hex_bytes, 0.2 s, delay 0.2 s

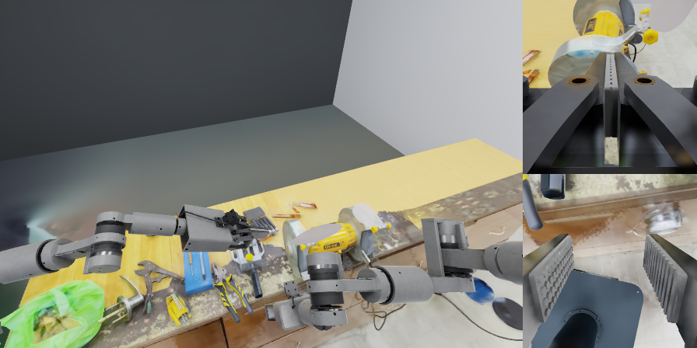R 63 661 273, -9 90 42, 98 0 21, 47. L 0 505 382, 82 50 30, 33 1 -94, 0. Base. Camera 761, 0 64 77, 100 0 0

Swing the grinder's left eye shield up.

done
